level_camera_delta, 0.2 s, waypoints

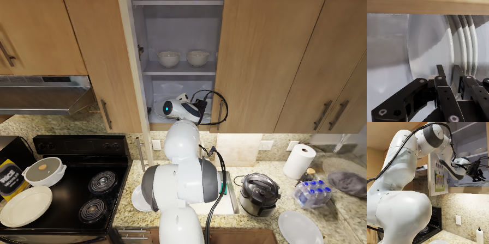R 116 559 926, 56 46 69, -28 89 -36, 17. Camera 1273, 0 57 82, 100 0 0

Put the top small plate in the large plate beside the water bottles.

R501492506501500498501
